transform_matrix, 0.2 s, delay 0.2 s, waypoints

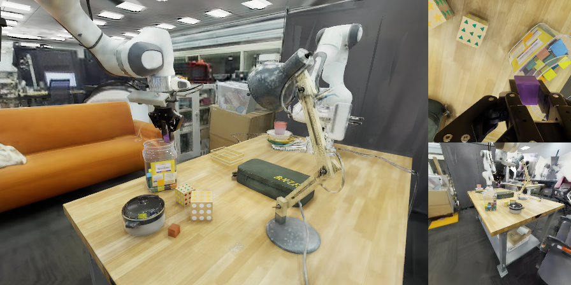R 706 26 234, 14 6 -99, -7 100 5, 25. Camera 143 -477 440, 84 46 -29, 49 -87 1
matrix: -0.988 -0.074 0.135 0.706 -0.067 0.996 0.056 0.026 -0.139 0.046 -0.989 0.234; gripper: 0.025

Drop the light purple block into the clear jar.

matrix: -0.992 -0.013 0.127 0.753 -0.010 1.000 0.023 0.104 -0.127 0.021 -0.992 0.228; gripper: 0.000
